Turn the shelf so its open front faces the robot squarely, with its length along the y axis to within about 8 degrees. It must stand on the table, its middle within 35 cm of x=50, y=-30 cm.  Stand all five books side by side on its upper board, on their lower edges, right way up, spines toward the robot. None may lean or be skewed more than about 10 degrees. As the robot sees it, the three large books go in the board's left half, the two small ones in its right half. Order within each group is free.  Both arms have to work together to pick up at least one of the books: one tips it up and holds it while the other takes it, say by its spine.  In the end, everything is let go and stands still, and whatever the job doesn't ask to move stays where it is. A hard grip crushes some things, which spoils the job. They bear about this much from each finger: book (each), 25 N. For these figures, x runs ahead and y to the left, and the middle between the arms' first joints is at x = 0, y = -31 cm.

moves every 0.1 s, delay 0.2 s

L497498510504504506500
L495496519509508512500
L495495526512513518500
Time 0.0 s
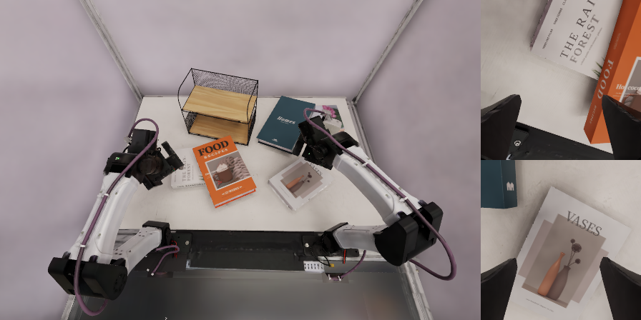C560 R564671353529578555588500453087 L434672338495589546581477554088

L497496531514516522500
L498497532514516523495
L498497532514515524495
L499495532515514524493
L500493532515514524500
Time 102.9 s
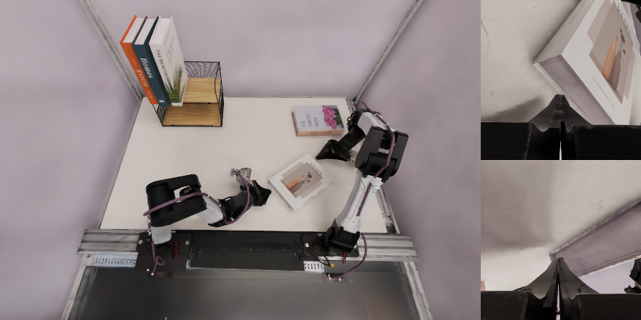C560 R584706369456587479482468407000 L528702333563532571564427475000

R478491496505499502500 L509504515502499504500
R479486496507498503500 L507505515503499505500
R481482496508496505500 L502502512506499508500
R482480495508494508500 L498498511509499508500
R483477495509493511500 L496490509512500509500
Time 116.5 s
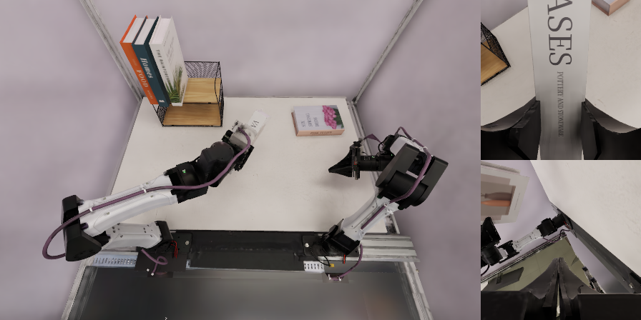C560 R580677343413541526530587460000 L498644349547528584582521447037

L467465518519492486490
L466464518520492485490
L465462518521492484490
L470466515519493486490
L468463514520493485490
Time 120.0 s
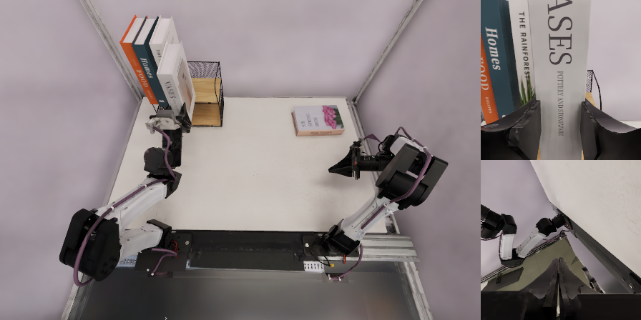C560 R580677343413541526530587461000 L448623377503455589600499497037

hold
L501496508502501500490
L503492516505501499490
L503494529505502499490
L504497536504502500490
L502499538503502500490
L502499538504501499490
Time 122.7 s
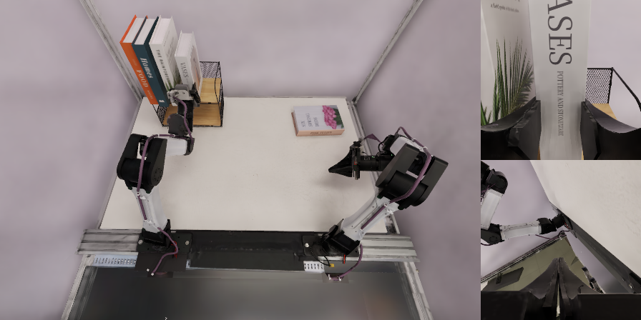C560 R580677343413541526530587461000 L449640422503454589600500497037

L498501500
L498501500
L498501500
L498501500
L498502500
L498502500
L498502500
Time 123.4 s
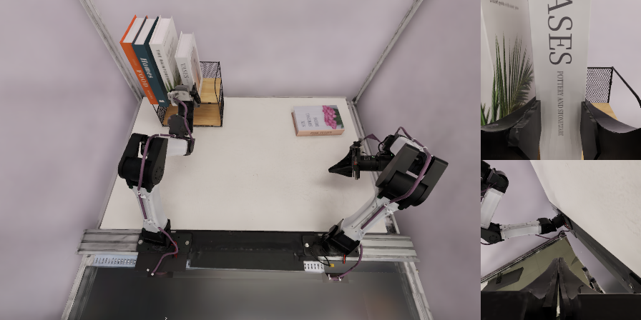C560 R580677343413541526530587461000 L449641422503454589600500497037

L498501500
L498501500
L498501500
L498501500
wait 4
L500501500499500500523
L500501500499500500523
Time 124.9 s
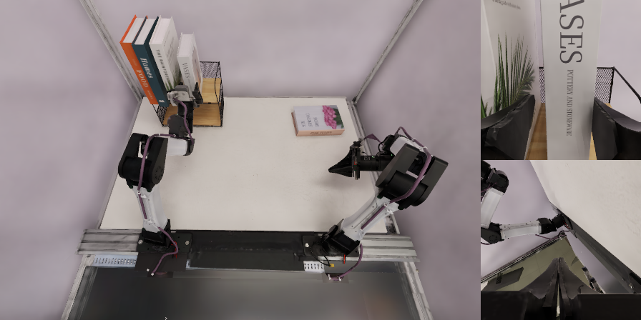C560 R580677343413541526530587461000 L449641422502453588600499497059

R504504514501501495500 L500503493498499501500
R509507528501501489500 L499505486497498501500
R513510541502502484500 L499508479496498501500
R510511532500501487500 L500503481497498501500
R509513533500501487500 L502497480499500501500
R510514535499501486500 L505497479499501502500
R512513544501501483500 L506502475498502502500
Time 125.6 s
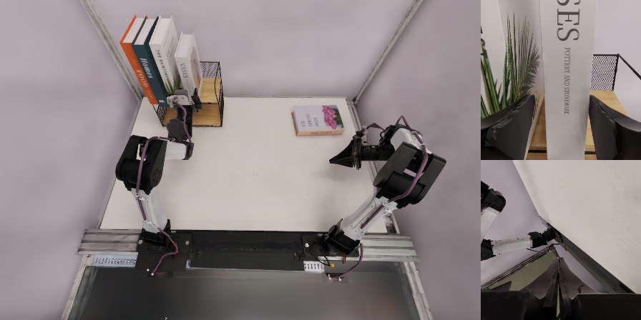C560 R583676353419550530539585464000 L447645418500458591600499499059

R509514535501501487500 L507500479
R509516535500501487500 L506496486
R511517537500502486500 L504494492
R512516544502501483500 L503494493
R511515549504501481500 L503494493
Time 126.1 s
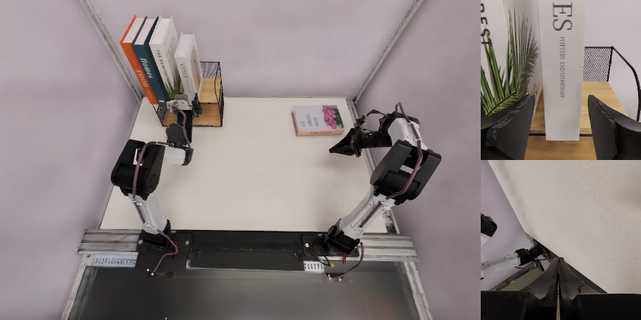C560 R586676365428561533552579467000 L448646413502460592600500498059

R511515550504502480500 L502495493
R513516549503503481500 L502494494
R514517550504504481500 L501494496
R514518551505504481500 L501496498
R513518549505504481500
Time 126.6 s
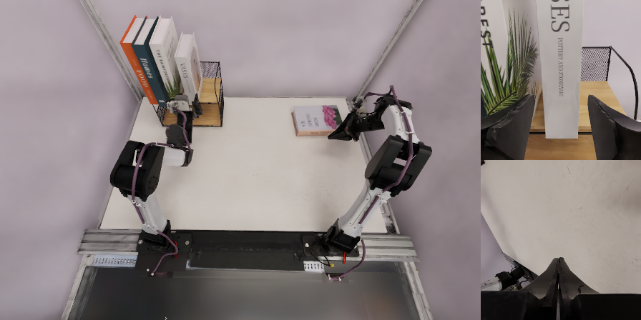C560 R588676382441572537567569472000 L448646412502460592600501498059

R513518552506504480500
R513518554507504479500
R513518550506505481500
R512518552506504480500
R512518553506504478500
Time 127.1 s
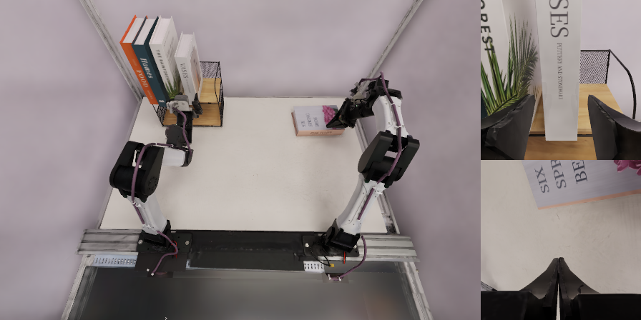C560 R590678398457579544579557475000 L449645411502459591600501498059

R511516544505503481500
R509517541506503482500
R510516537506503483500
R512513539507503483500
R511512538508503485500
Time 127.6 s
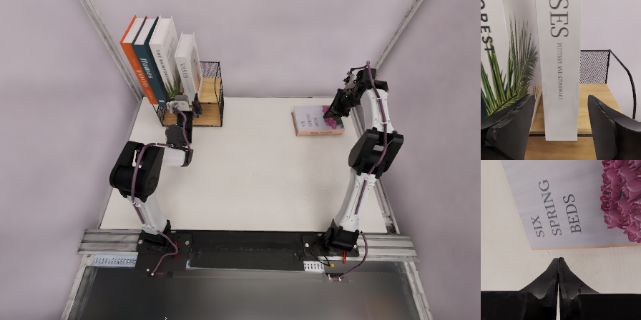C560 R591680412473583549588542478000 L449645411502459591600501498059

R508516532507502487500
R506519525506502489500
R506519523506502490500
R505521522506502491500
R504522519505501492500
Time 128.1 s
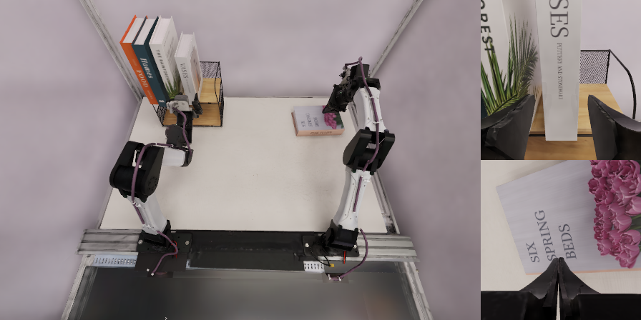C560 R592681420483582555592533479000 L449645411502459591600501498059

R504519519505501492500
R504515519506501492500
R504513518506501492500
R504514515504501493500
R504510513503501494500
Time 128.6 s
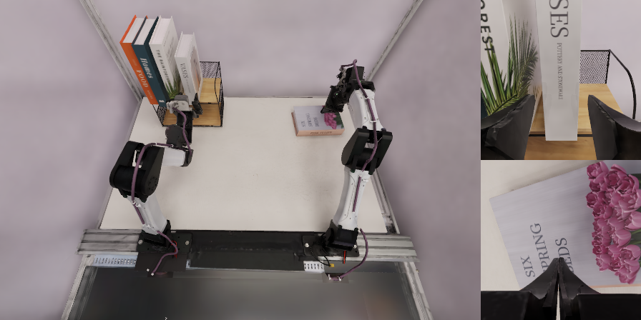C560 R592685423487581557593530479000 L449645411502459591600501498059

R505508512504501495500
R505507512504501495500
R504507512504501495500
R504508511503501496500
R503509509502500496500
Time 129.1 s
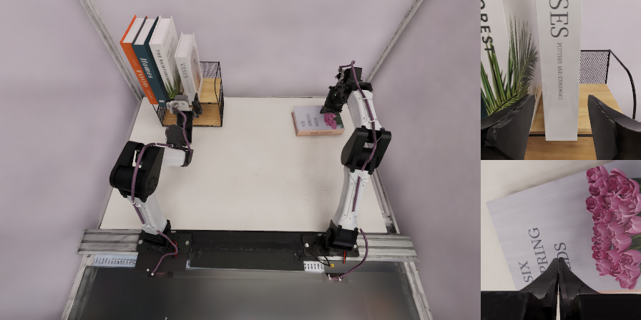C560 R592686424489581558594528479000 L449645411502459591600501498059

R502509506
R501509503
R501509501
R500506499
R500503499
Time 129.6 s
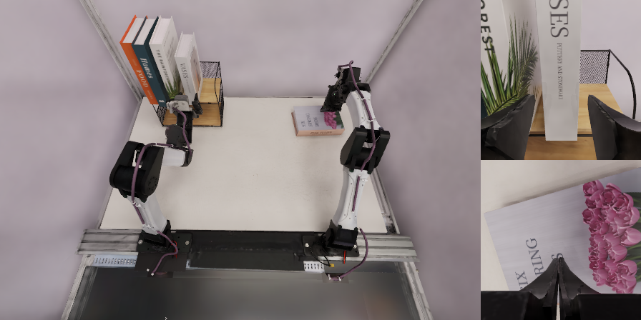C560 R593687427492579560595525479000 L449645411502459591600501498059

hold
hold
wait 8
R500506504502500500500
R500513509505500500500
R500517507504500500500
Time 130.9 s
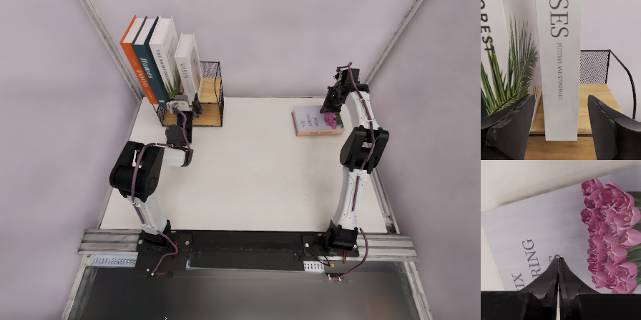C560 R593689427492580560595525480000 L449645411502459591600501498059

R500513506504500500500
R500503508505500500500
R500500509506500500500
R500504506504500500500
R500507504503501500500
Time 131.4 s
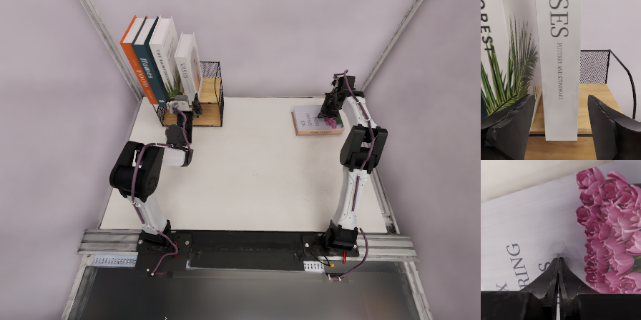C560 R593697427492580559595525479000 L449645411502459591600501498059

R496506499
R492506494501503500500
R487506489500503500500
R481506485499503500500
R473506479497503501500
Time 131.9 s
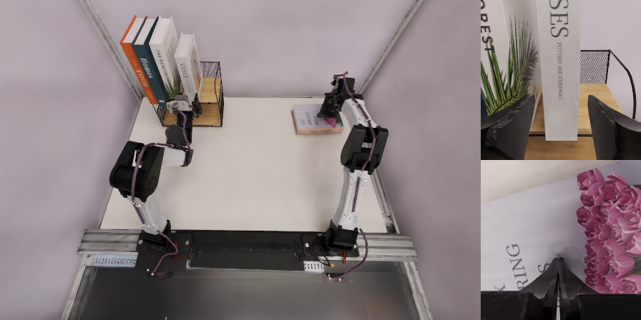C560 R593697428492577564595525481000 L449645411502459591600501498059

R465506474495503502500
R457507467494502503500
R454507463494502503500
R465507469494502503500
R466507468494503503500
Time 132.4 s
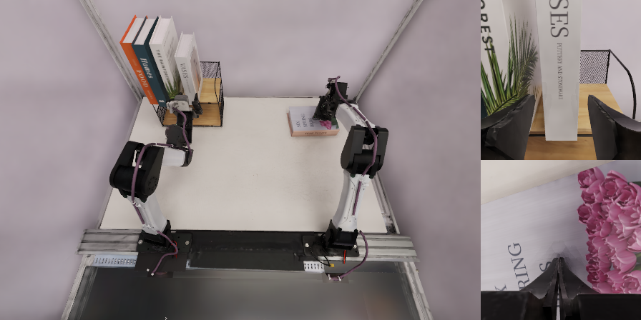C560 R585697424495574567595525480000 L449645411502459591600501498059

R467508468494503502500
R473508469494503502500
R466508465493502502500
R464508464493502502500
R471508467494503502500
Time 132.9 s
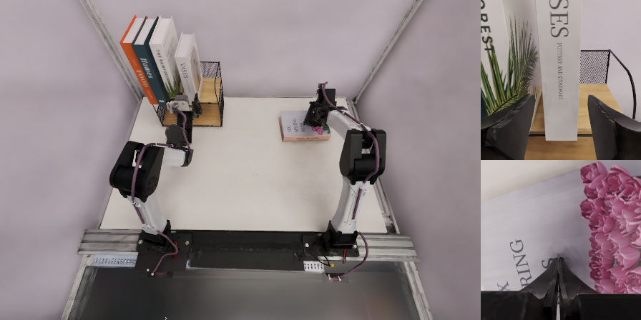C560 R573697416494574566594526480000 L449645411502459591600501498059

R467508464493502502500
R466509464493503501500
R473508468494503501500
R470509464493503501500
R468509463493503501500
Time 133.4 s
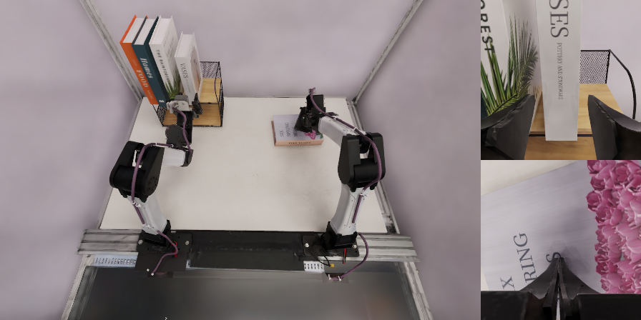C560 R561697408494575566594526479000 L449645411502459591600501498059

R475509467493503501500
R471509463493502501500
R469510461493502501500
R476509465493503500500
R472510462492502500500
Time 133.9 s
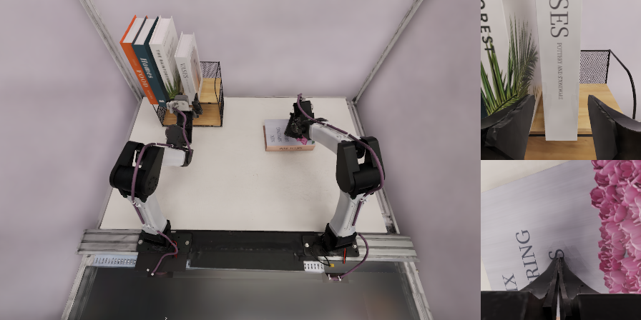C560 R550697400494575566594527479000 L449645411502459591600501498059

R471511461492503500500
R479511464492503500500
R475511460492502499500
R473511459492502499500
R481511464492503499500
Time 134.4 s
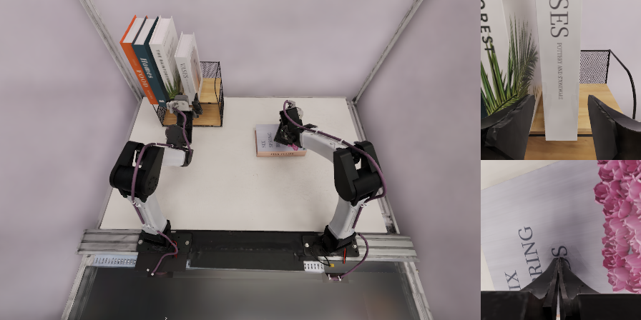C560 R538697392493575565594527479000 L449645411502459591600501498059

R479511463492502499500
R481511464492502498500
R482511464492501498500
R481511463492500498500
R484511466492499498500
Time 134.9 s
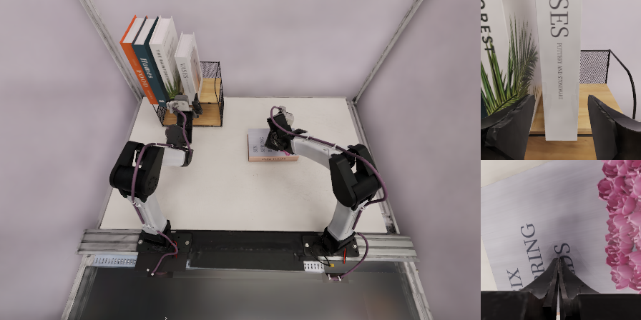C560 R528697385492575565594528479000 L449645411502459591600501498059

R487511469493498498500
R494510474493498498500
R499511478493499497500
R505501478492500496500
R508491476490500496500
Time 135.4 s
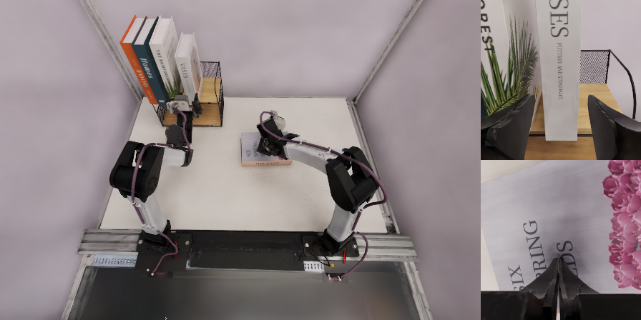C560 R520697380490576565594528482000 L449645411502459591600501498059

R507477479492500496500
R504464485494500498500
R502466492
R500470497
R500477498
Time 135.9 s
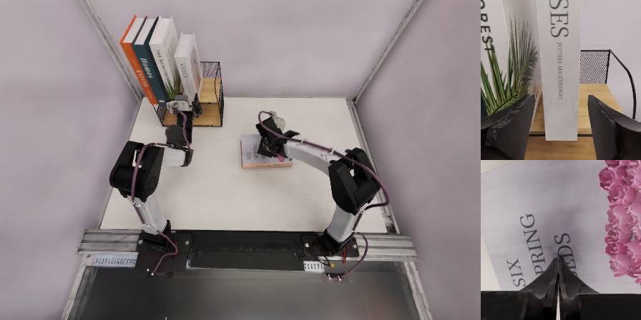C560 R521695375492581558595523481000 L449645411502459591600501498059

R500482499
R499481501503502502500
R498481502504502503500
R498485503504502502500
R499491503502501501500
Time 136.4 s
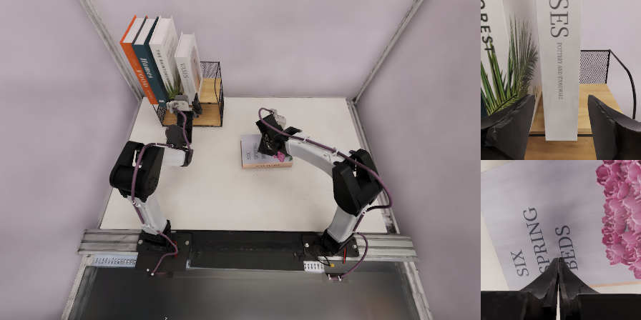C560 R521691374492582557595523481000 L449645411502459591600501498059

R500499503
R502504501
R503506500
R503506500
R503506500
